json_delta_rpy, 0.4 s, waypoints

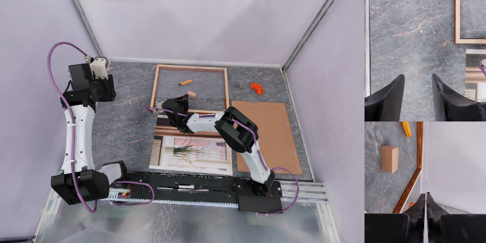R 413 39 117, 96 0 -30, 30 5 95, 2. L 299 354 268, 76 0 -65, 1 -100 0, 37. Camera -166 33 910, 48 2 -88, 6 -100 1

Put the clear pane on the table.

{"right": {"position": {"x": 0.2, "y": -4.0, "z": 24.0}, "rotation": {"roll": 1.7, "pitch": -2.0, "yaw": -1.3}, "grip": 0.00}, "left": {"position": {"x": -0.5, "y": -0.6, "z": 0.2}, "rotation": {"roll": -0.1, "pitch": 0.1, "yaw": 0.0}, "grip": 0.43}}
